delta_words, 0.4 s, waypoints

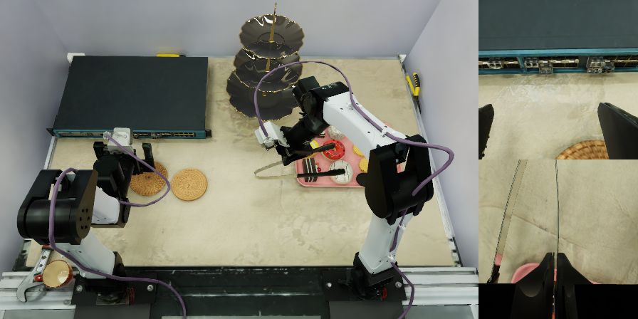R 133 859 455, -53 83 -21, -33 3 94, 2. L -291 900 512, 0 23 97, 100 3 -1, 88. Camera 954, 1 88 47, 100 -1 0

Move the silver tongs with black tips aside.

R left 91 down 18 near 111 tipaway 1 cw 7 close 2 L right 0
